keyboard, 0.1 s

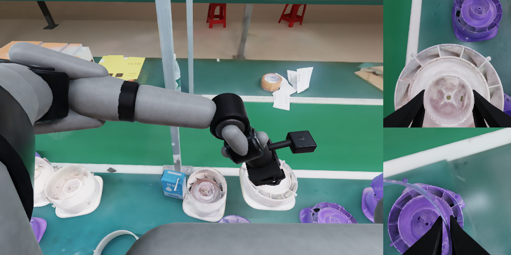R 648 491 226, 28 86 44, 93 -12 -35, 8. L 201 418 244, 57 82 2, 1 1 -100, 49. Base. Camera 614, 0 72 69, 100 0 0

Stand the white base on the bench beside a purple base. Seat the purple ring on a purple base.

R> d6 f2 s3 i1 e2 x8 L> d10 f25 w1 x41
